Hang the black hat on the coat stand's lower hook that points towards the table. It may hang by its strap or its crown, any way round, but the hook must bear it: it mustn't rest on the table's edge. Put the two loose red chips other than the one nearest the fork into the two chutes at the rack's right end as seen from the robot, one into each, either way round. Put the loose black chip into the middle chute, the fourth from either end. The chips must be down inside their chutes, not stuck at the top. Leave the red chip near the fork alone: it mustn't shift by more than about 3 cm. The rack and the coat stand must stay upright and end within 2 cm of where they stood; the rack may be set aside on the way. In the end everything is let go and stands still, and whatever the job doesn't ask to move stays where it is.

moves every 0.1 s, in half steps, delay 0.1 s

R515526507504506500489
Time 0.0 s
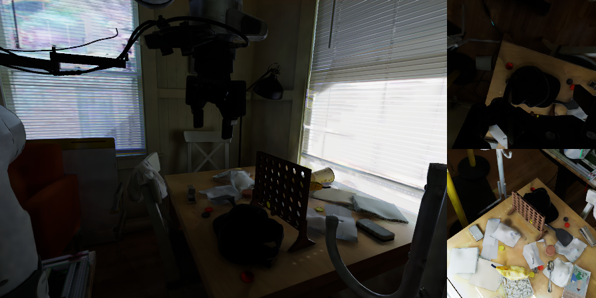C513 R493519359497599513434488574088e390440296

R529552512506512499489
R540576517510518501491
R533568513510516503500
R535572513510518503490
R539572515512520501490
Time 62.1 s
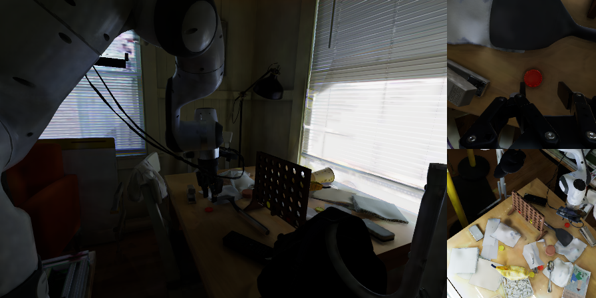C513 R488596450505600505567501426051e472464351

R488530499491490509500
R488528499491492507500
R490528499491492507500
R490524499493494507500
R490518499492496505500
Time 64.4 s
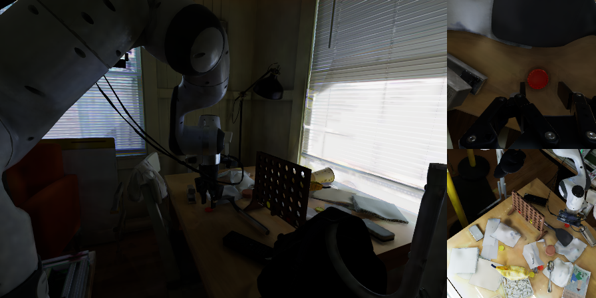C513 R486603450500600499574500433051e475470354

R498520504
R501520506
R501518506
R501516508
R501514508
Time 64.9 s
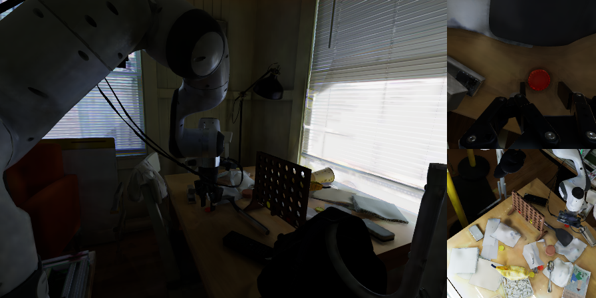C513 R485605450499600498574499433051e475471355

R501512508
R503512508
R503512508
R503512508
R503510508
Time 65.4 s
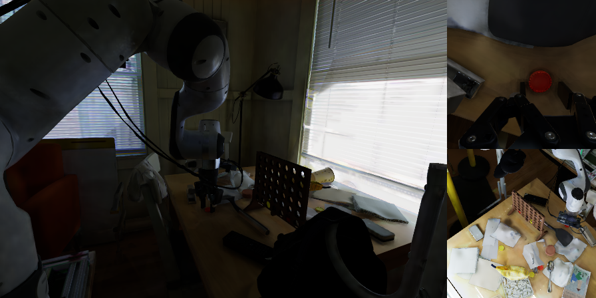C513 R485607450499600498574500433051e475472356

R503508508
R503506508
R503504508
R503504506
R502504502
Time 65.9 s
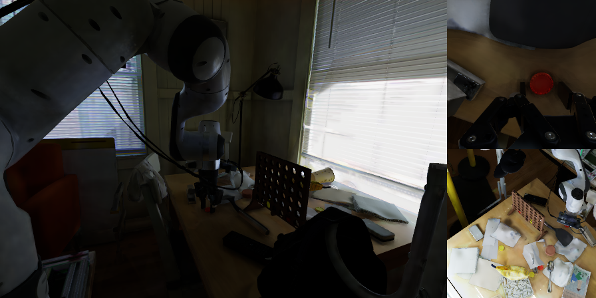C513 R485608450499600499574500433051e475472356

hold
hold
hold
hold
hold
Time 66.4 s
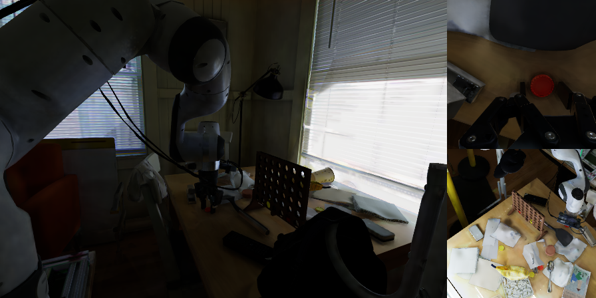C513 R486608451500600500574500433051e475473356

hold
hold
R500498500500500500490
R500498500500500500490
R500498498500500500492
R498496496
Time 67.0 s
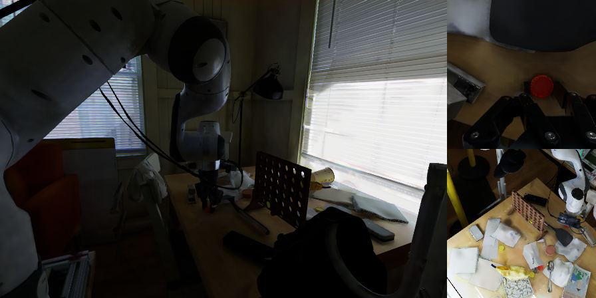C513 R486608451500600500574500432040e475473356

R498496496
R498496496
R498496496
R498496496
R498496496
R498496496
R498496496500500502460
R496498496500500502460
R496498496500500502461
R494500495498500500468
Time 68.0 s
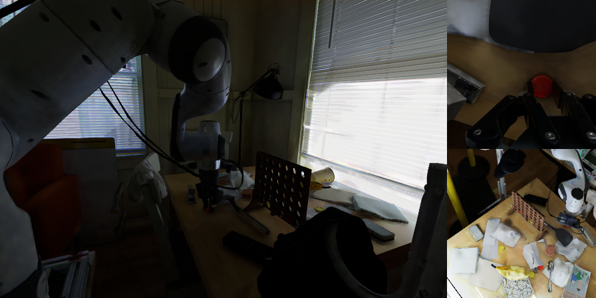C513 R486608451500600500574500432032e476473356

R501464492496492494468
R507428487493486487468
R520404478486476477490
R530394469481468467490
R535396463479464462490
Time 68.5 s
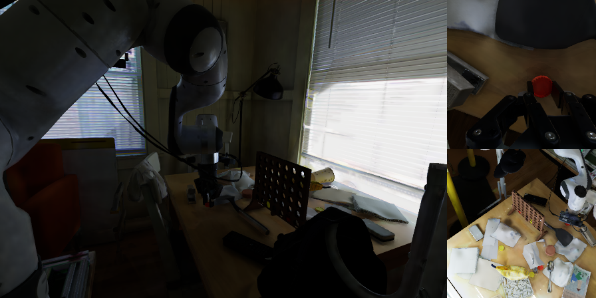C513 R486602451503600499576497435032e474469355

R537402461479462460490
R539410465479460460490
R539416469479458460490
R542424472481456461490
R544430476483454463490
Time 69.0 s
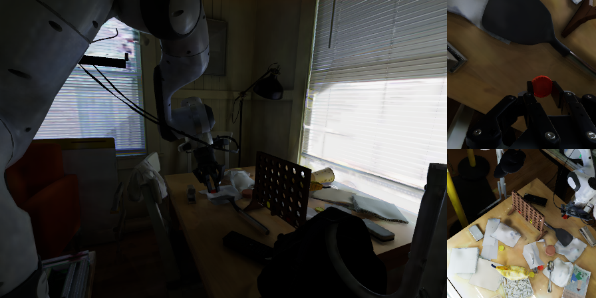C513 R492584446529595491585470457032e463457352

R546438480483452467490
R551442482483450469490
R553448485486450471490
R553454489487448471490
R552460494490446475490
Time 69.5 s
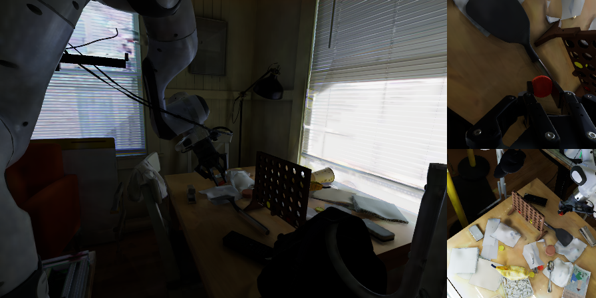C513 R500575443549587495586451486032e457451349

R552464496490446477490
R552468498490446479490
R552468498490446479490
R550468498488446477490
R548466498488448477490
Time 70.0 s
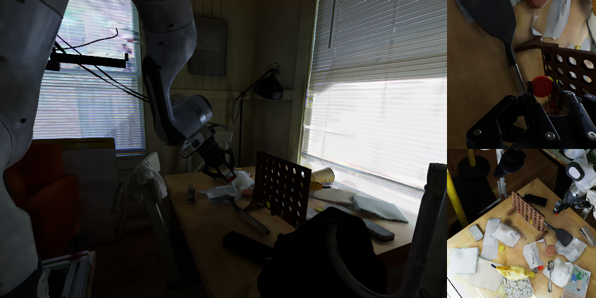C513 R509571442560579508578439517032e454447345

R546462496486450475490
R546460494484450473490
R545456490481454469490
R543454488479456468490
R539452485477460464490
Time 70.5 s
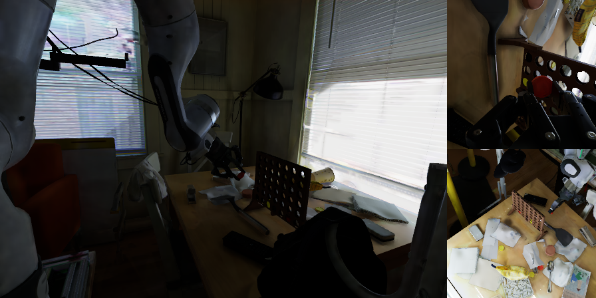C513 R517567441568571520558431544032e453445342

R537450481475464462490
R534446477472468458490
R528438480472472456490
R524430480472474454490
R526424478472474452490
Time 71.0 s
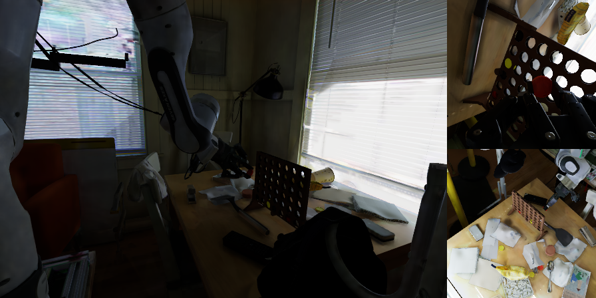C513 R524562435578558525531430564032e446443343

R532420473472474450490
R535420469472476450490
R537420465472476450490
R539418463474476450490
R541414462474474450490
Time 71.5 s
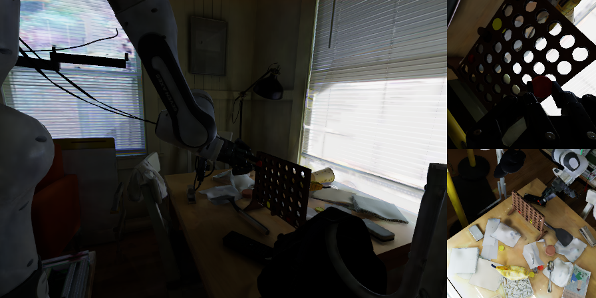C513 R530553428586541529505436577032e435440344

R543412462476472452490
R547414460474474452490
R549418460474474452490
R555428461470478450490
R559436463468480451490
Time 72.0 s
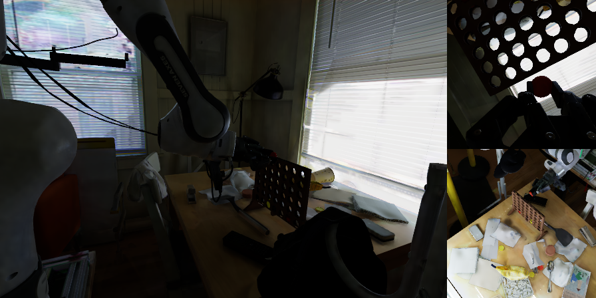C513 R539543417590524536478453586032e430437341

R567450466466484451490
R568456474464486453490e450536599
R559462489468490459490e443544611
R552464504473490462490
R546464516479488464490
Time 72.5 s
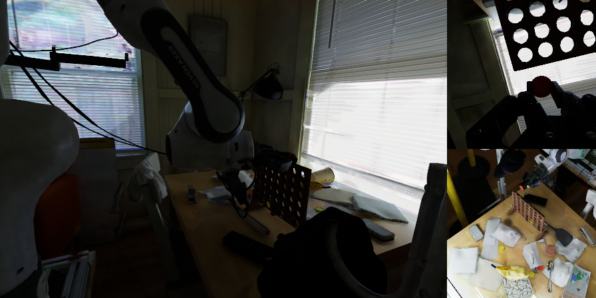C513 R550540403592513538465478591032e426440348

R542462523481488467490e442566617
R542464523484490471490e443570611
R540462527486490475490
R531458535490488477490
R526462544492488481490e449568583
